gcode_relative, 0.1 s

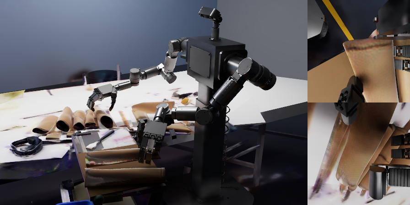R 546 -480 21, 12 0 -99, -95 29 -11, 94, tips -59 -42 149, -88 -148 147, -65 -169 144, -6 -90 64. L 511 295 67, 31 -24 -92, 9 97 -22, 72, tips -57 74 135, -81 168 130, -46 169 130, -11 105 32. Camera 946 1615 822, -32 -88 -34, -94 34 0

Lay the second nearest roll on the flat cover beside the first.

T1 G91 G1 X0.0 Y0.0 Z-6.2 A0.0 B0.0 C0.0 S95.8
T2 G91 G1 X0.7 Y0.2 Z-2.5 A0.0 B0.0 C0.0 S20.1
